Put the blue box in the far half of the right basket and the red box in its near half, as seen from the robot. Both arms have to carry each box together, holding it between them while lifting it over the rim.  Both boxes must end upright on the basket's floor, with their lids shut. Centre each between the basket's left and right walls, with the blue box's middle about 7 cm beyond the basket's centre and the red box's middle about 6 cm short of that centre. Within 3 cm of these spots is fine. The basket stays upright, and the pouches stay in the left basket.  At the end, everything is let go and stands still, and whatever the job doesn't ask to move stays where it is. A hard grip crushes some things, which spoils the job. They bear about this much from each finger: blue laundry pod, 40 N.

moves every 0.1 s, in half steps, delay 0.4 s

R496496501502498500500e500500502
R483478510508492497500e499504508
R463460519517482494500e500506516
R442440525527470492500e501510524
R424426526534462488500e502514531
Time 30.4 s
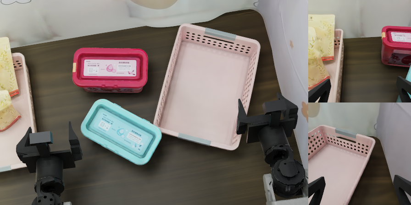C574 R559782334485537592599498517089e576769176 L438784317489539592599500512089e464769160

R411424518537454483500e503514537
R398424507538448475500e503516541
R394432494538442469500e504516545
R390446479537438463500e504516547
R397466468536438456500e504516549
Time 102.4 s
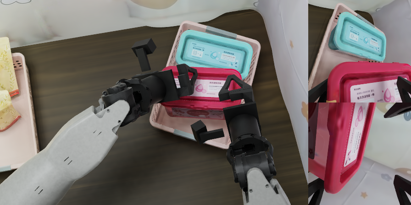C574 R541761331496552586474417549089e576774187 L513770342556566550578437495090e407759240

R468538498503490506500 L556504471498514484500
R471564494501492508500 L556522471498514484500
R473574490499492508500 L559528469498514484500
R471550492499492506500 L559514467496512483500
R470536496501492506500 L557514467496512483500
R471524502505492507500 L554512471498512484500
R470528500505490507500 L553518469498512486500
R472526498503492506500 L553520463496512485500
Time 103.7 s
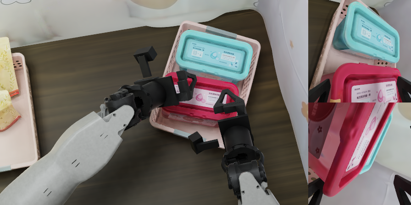C574 R541785330495553584473418550089e578771181 L513785343557565550577437494090e408761237

R471498502507494507500 L553500467498512486500
R471502502505494507500 L551504466496512487500
R472500500503492506500 L551500464496512487500
R470496500503492506500 L551492464496512487500
R470496500503492506500 L551490464496512487500
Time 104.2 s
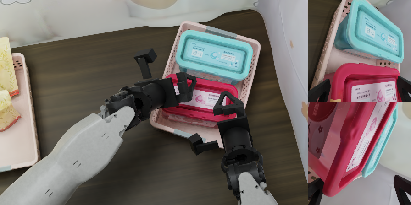C574 R541787330495552585473417549089e578771181 L514787344558564551576436493090e409761237

R472496500503492506500 L551490464496512487500
R470494500503492506500 L551490464496512487500
R470494500503492506500 L551488464496512487500
R472494500503492506500 L551488464496512487500
R472496500503492506500 L551490464496512487500
R470494500503492506500 L551488464496512487500
R482496498503494504500 L533492476497510490500
R497498496502496502500 L514496488499506494500
R507500493500498502500 L499500496498504498500
R517504490498500500500 L485504506500502502500
R514494484 L484496500
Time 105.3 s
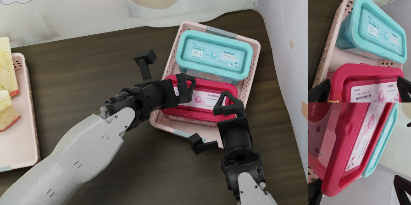C574 R541788330495552585474417549089e578771180 L514789343558564550577436493090e409761236

R509490475 L483490492
R507480461 L476478481
R507474448 L469470476
R508462441 L465458473
R508454439 L466454469
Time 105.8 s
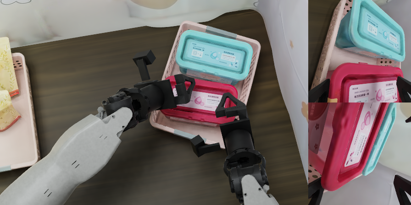C574 R542786328493551585475416548089e579769177 L513788342560563549575435492089e406760235

R508448457 L479448475e480490485
R505448474 L488448484e489494494
R504460486 L497462490
R503468492 L504470488
R503484496 L501484494
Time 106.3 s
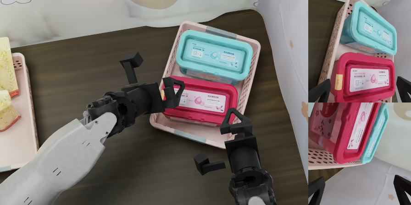C574 R543776315493552585475417549089e581765168 L505777337559564549576435492089e400757232

R500496498 L500494498
hold
hold
hold
hold
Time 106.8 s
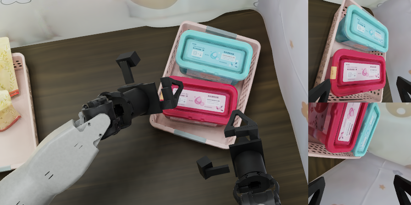C574 R544770314494552585475416549089e582764166 L505772335560563549575435492089e399756232

hold
hold
hold
hold
hold
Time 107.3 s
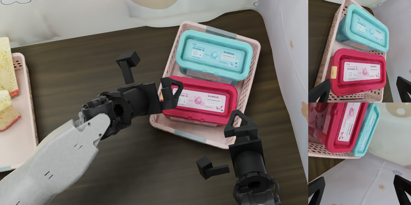C574 R544770314494552585475416549089e582764166 L505772335560564548576435492089e399756232

hold
hold
hold
hold
hold
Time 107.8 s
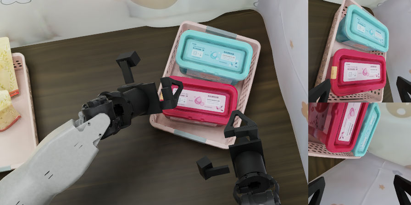C574 R544770314494552585474416549089e582763166 L505772335560564548576435492089e399756232

done
